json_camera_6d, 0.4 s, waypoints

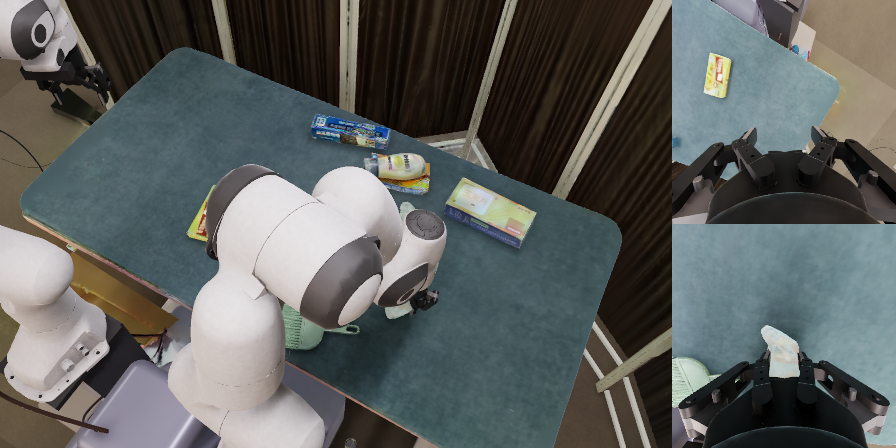R 144 180 1229, -2 55 84, 97 22 -12, 36. L -554 -272 1232, -1 54 84, -100 -1 -1, 85. Camera 1179, 1 -54 -84
{"right": {"position": [0.144, 0.180, 1.229], "rotation": [0.247, -0.807, 0.536, 0.969, 0.220, -0.116], "gripper": 0.036}, "left": {"position": [-0.554, -0.272, 1.232], "rotation": [0.001, 0.845, -0.535, -1.000, -0.006, -0.012], "gripper": 0.085}}

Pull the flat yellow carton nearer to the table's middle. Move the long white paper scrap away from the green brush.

{"right": {"position": [0.146, 0.194, 1.240], "rotation": [0.243, -0.815, 0.526, 0.970, 0.208, -0.125], "gripper": 0.000}, "left": {"position": [-0.555, -0.272, 1.232], "rotation": [0.002, 0.845, -0.535, -1.000, -0.005, -0.013], "gripper": 0.085}}
